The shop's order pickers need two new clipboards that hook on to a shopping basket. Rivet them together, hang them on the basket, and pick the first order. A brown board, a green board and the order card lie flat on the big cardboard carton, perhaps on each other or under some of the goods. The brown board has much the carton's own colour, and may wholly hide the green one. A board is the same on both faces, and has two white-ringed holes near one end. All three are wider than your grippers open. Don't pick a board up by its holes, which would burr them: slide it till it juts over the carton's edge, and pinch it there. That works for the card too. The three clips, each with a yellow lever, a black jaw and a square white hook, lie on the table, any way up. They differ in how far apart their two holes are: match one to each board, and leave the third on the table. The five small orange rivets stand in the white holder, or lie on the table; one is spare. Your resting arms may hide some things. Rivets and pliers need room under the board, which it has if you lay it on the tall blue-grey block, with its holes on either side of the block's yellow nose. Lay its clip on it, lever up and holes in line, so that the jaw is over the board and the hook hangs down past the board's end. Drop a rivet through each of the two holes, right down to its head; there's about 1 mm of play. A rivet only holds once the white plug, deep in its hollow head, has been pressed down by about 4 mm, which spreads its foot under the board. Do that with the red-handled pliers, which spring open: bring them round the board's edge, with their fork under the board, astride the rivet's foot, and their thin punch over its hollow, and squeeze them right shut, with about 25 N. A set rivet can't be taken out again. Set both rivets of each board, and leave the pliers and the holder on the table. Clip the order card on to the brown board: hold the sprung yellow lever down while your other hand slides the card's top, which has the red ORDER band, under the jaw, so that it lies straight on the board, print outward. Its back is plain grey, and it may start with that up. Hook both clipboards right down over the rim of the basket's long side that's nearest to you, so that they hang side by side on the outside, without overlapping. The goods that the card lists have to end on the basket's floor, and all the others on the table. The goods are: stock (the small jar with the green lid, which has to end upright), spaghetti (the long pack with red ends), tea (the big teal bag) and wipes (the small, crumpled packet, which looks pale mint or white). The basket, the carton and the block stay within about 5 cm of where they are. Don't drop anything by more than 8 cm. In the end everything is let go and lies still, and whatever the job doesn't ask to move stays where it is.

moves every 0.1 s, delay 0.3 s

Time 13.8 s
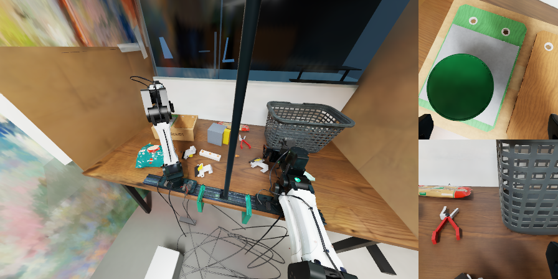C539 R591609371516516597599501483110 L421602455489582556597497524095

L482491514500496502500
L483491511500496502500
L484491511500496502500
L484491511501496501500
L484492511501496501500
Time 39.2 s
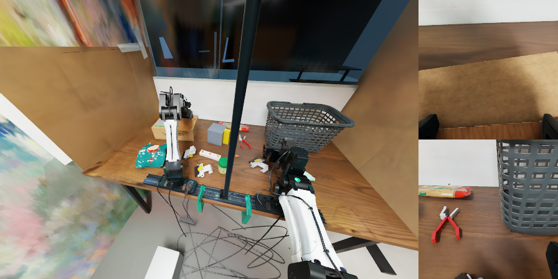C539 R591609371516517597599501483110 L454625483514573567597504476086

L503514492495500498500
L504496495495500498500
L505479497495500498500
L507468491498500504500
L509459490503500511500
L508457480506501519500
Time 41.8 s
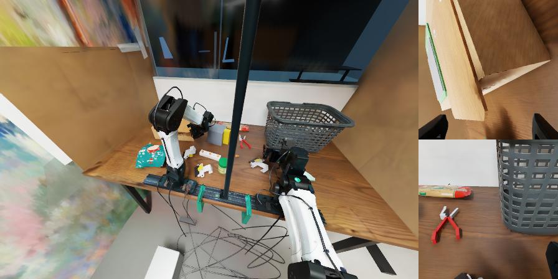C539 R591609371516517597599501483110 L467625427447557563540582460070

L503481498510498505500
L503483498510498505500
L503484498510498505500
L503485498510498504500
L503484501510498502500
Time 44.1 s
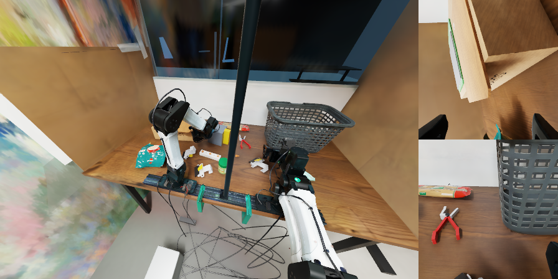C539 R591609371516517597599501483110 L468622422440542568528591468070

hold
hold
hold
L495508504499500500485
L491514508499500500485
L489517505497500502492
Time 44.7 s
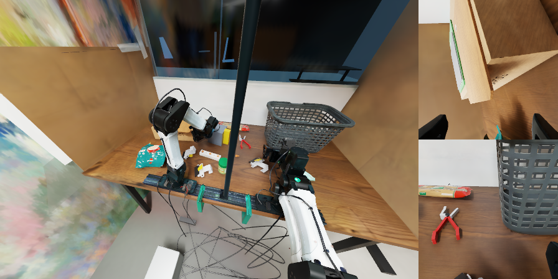C539 R591609371516517597599501483110 L469622422440542568528591469070

L482522502493500505500
L480524500491500505500
L480523500491500505500
L484523497491500505500
L486523496491500504500
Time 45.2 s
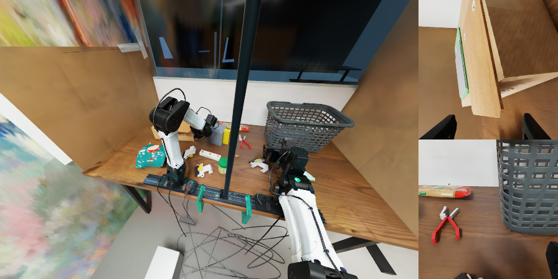C539 R591609371516517597599501483110 L469620427443539572532592475055

L485522497491500504500
L484521498492499503500
L484521499492499503500
L485521499493500503500
L488519498493500503500
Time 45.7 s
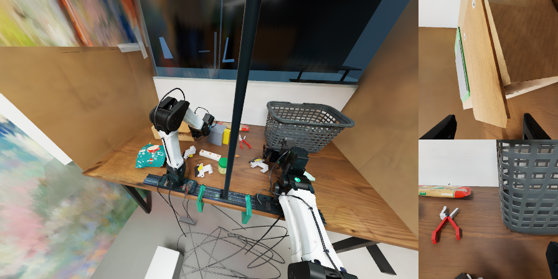C539 R591609371516517597599501483110 L466621430442539571530592474055

L489520495493500503500
L490521493492500503500
L490521493493499503500
L491521492493499503500
L490520492493499503500
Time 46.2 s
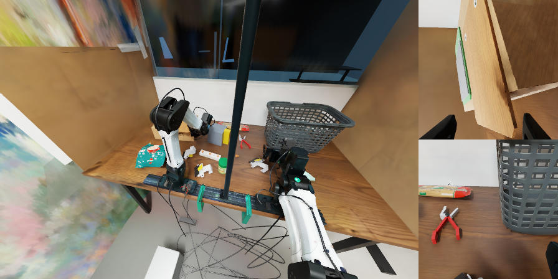C539 R591609371516517597599501483110 L464621432442539571530592474055

L492516493494499502500
L495510496497500501500
L498505498
L499503499
hold
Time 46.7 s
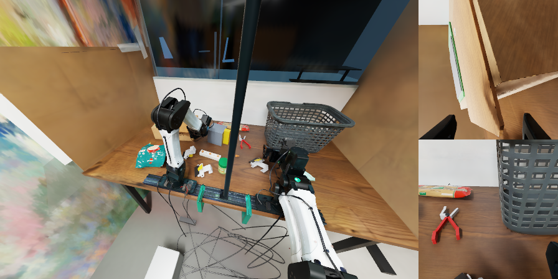C539 R591609371516517597599501483110 L462625431441542569528591469055

hold
L500499500500500500469
L500498500500500500469
L500491500500500500485
L500484500
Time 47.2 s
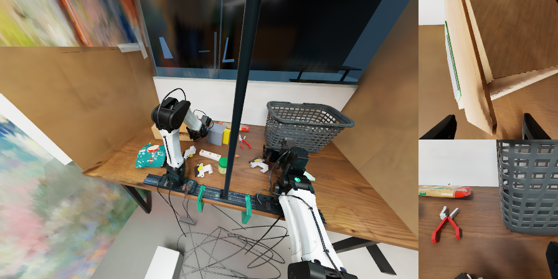C539 R591609371516517597599501483110 L462626430441542569528591468047

L500476502
L501465507505500497500
L503458511507500496500
L503457511507500497500
L502459511507500497491
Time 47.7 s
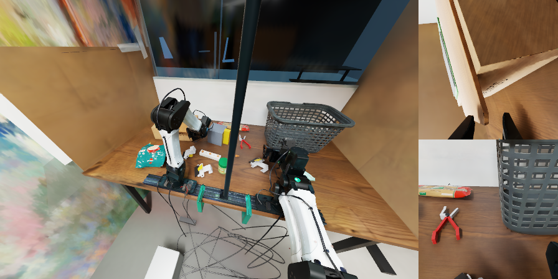C539 R591609371516517597599501483110 L460626428440545566525589462025

L500458511507499497491
L499457511507499497489
L499456511507500497493
L499457511507500497488
L498457511506500498492
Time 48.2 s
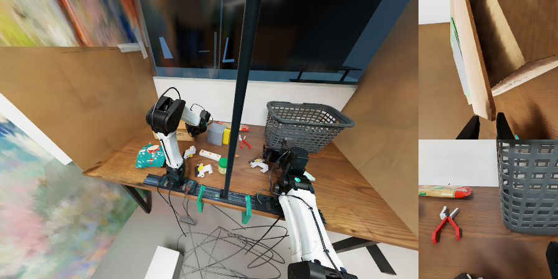C539 R591609371516517597599501483110 L460618429440545566526589463014

L498457511506500498500
L497455512507500498500
L498460510508500497500
L500467507508500498496
L501473504507500498496
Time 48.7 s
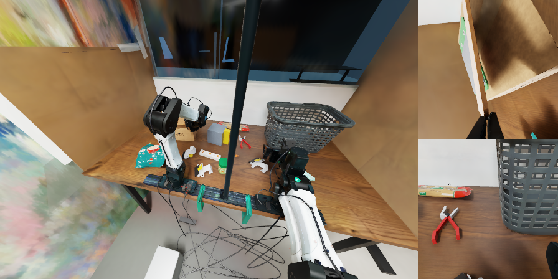C539 R591609371516517597599501483110 L458610432440546565526589462005

L501474504507499498496
L501474504507499498496
L501474504508499498496
L501477503507499498496
L500485501505499499496
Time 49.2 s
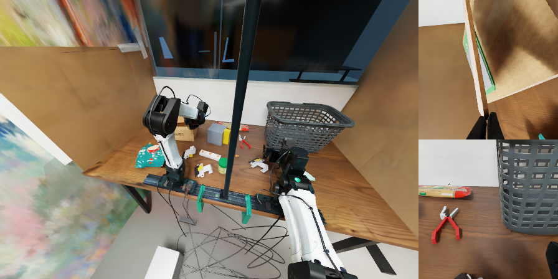C539 R591609371516517597599501483110 L458607433441546566526589462005

L500493501
hold
hold
hold
hold
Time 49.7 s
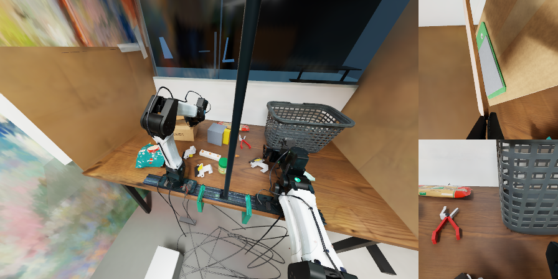C539 R591609371516517597599501483110 L458602434441543569528590467005

hold
hold
hold
R490497511498493499500 L500496500
R479493522495486498500 L500492500
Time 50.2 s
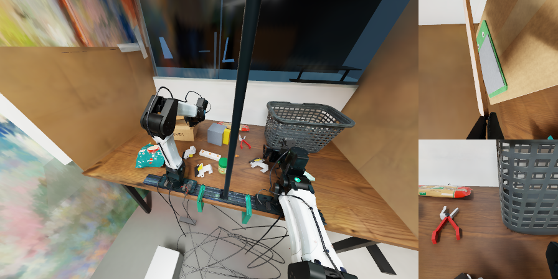C539 R591609371516517597599501483110 L458601434440542568528591468005

R480497519494487499500 L500492500
R475490521495484498500 L500491499
R471482525497481497500 L500489498
R475483521497484497500 L500490499
R473485521497483497462 L501477499501501499496
R471482523498481497462 L501466498501503500496
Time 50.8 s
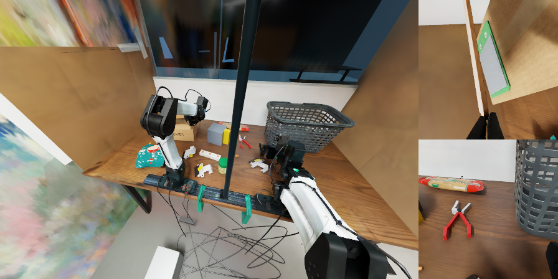C539 R586609378504524597600500496110 L458599434440542568528591468005

R474482522499483497482 L501467499502503499496
R471483523499481497500 L506481500503511499496
R467481526498479497500 L512501500501518500496
R473482521499483498500 L511513498496517502496
R472482521499481497500 L512527496492520505496
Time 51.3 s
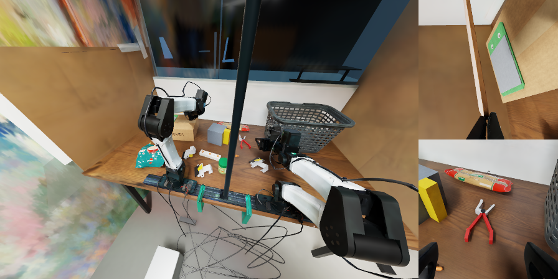C539 R577607387486532594599498516073 L458588435442540571529592472005

R469484523497479497500 L514530499494523504496
R473483520499482498500 L511528498494520504496
R471485520499481498500 L513527498494522505496
R468483522498479498500 L516528499496525504496
R473484519499483498500 L513527497494521504496
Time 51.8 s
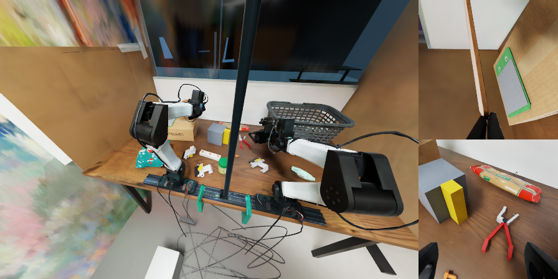C539 R568604397467540586593498537073 L462587435457534583525593474005

R471483520499481498500 L516528497494523504496
R468484522498479498500 L519527499497526503496
R473485520499482499500 L516526497497522503496
R482488509502488499500 L520528496496524504496
R488490501503493500500 L522528497498527503496
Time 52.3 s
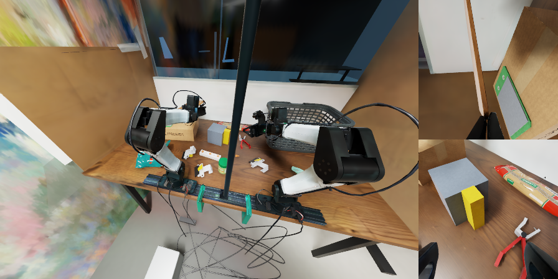C539 R559601405452547574584500555073 L465590436474531591518595473005

R491492500502495500500 L523529496499530503496
R492493501502496501500 L526531495498533503496
R493493501502496501500 L529532493498535503496
R493493501502497501500 L531531493499536503496
R494494502502497501500 L533535492498536503496
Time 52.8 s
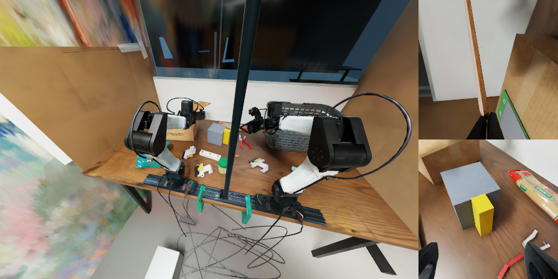C539 R555600408445549568578499563073 L468594437497527596510596474005

R497496501 L533540491497536503496
R499498501 L533541488497536503496
L532539487498536502496
L532538485498536502496
L531537483499536502496
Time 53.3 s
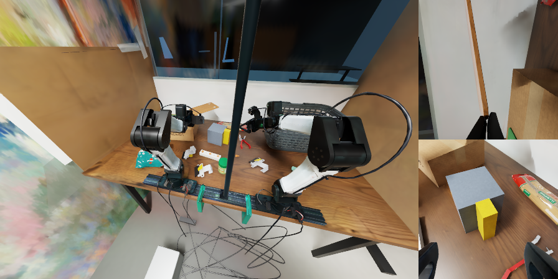C539 R554598408443547567576499565073 L474598439528520594500598479005

L530534482499536501496
L529530482500536501496
L529524483502536500496
L527516486505536499496
L526516485506536499496
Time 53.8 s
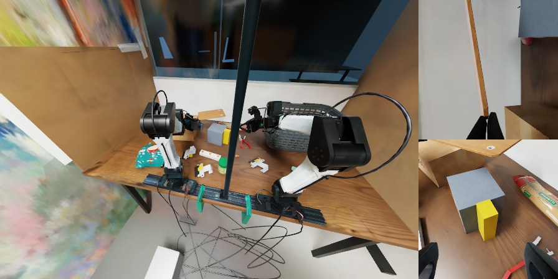C539 R553598408442547567575499566073 L481607439558520579492598481005

L523518484505534499496
L518514483504527498496
L512514483503520498496
L508515484501514498496
L505516487500511498496
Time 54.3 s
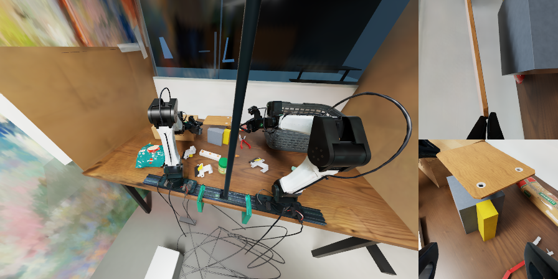C539 R553598408442547567575499566073 L489614439582517555486598489004

L504516488500509498496
L503516489499508498496
L503517489498508498496
L503517488498507498496
L503514489499507498496
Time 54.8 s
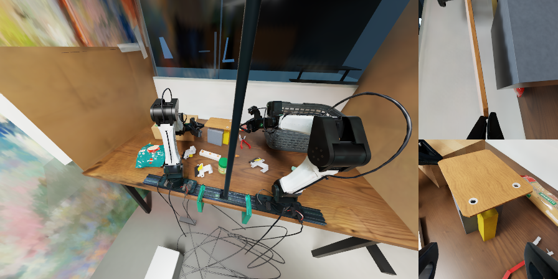C539 R553598408442547567575499566073 L491617438587516547485599494004

L502511488498507497496
L502511487497507497496
L502510487497507497496
L502510488497506498496
L502510488497506498496
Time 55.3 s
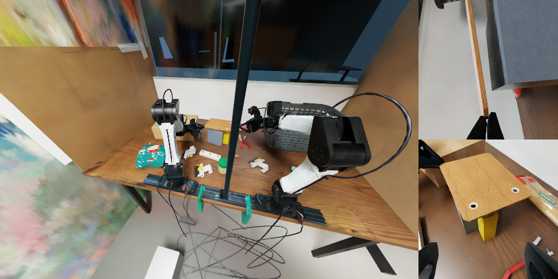C539 R553598408442547567575499566072 L491619438587516547485599495004

L502508489498505498496
L502506491498504498496
L502504492498503499496
L501503494
L501503496
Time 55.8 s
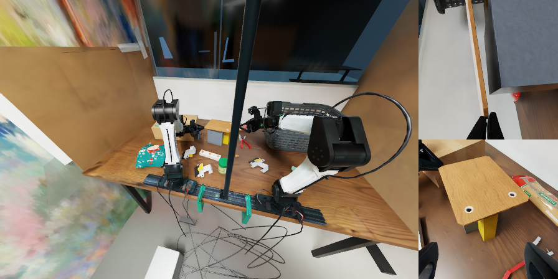C539 R553598408442547567575499566072 L492621436589515543486599495004

L500502498
L500502499
hold
hold
hold
